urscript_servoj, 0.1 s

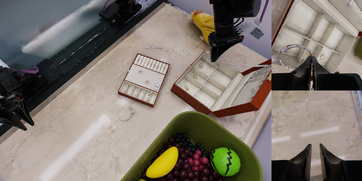R joints -10 33 34 -35 -1 0, 224 -340 167, 81 -13 -57, -17 -99 -1, 16. L joints -2 117 99 -38 4 -39, 502 261 121, 54 -8 -84, 48 -79 39, 2. Camera 529 -248 645, -28 35 -89, 76 65 2
servoj([-0.1807, 0.5807, 0.5976, -0.6119, -0.0167, 0.0062]) # right
rq_move(207) # right
servoj([-0.0282, 2.0438, 1.7222, -0.6643, 0.0734, -0.6775]) # left
rq_move(248) # left

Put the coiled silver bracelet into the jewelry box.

servoj([-0.0388, 2.0671, 1.6981, -0.6373, 0.0203, -0.7863]) # left
rq_move(255) # left
